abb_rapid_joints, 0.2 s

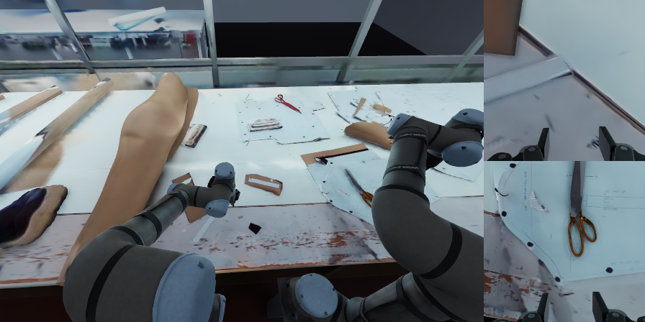R joints -129 -103 -80 -88 90 -51, 372 -721 302, 0 0 -100, 21 -98 0, 45. L joints -102 -92 -128 -50 90 -52, 380 33 80, 0 0 -100, 64 -77 0, 51. Camera -57 -1 961, 64 -4 -77, -6 -100 1
T_ROB_R: MoveAbsJ [-128.8,-102.6,-79.8,-87.8,89.8,-51.2], vmax, fine, tool0;
T_ROB_R: g_MoveTo 45.0;
T_ROB_L: MoveAbsJ [-102.0,-92.2,-127.7,-50.2,90.1,-51.9], vmax, fine, tool0;
T_ROB_L: g_MoveTo 51.3;

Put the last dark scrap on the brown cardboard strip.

T_ROB_L: MoveAbsJ [-116.7,-93.5,-126.4,-50.2,90.0,-73.8], vmax, fine, tool0;
T_ROB_L: g_MoveTo 51.0;
